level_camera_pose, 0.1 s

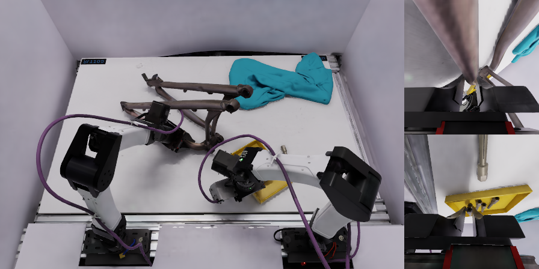R 157 912 347, 11 99 13, -40 -8 91, 18. L -67 924 511, 44 83 34, 51 -54 66, 28. Camera 953, -2 86 51, 100 2 0
R539728337511599513460492591018 L483731378544583534551446566028

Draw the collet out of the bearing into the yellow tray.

R543733334517598506461501592000 L483731379544583535551445566000
